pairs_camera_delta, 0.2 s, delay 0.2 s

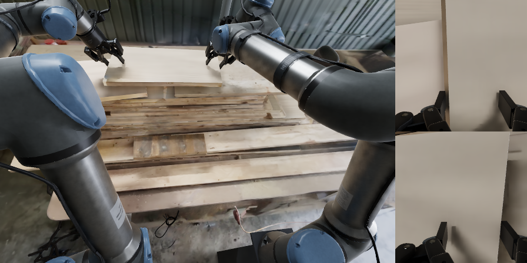R 72 -298 838, -42 39 82, 90 12 41, 62. L -346 -290 795, 24 38 89, 97 -15 -20, 62. Camera 849, 9 -56 -82

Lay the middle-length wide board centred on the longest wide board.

R: position x=+21 y=-2 z=+2 rotation rx=+0.0 ry=-1.2 rz=-0.2 grip=-1 | L: position x=+34 y=-2 z=+1 rotation rx=+0.5 ry=-0.1 rz=+0.0 grip=-1
